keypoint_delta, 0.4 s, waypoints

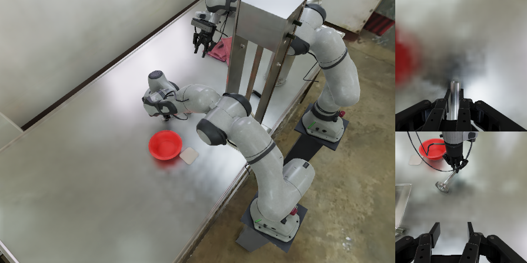R 0 954 1091, -35 82 -45, -79 0 62, 50. L -198 1181 814, 0 100 0, -41 0 91, 17. Camera 1198, -1 85 52, 100 1 0

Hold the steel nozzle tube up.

R500500500504500498497500503 L602480547500500480485500511
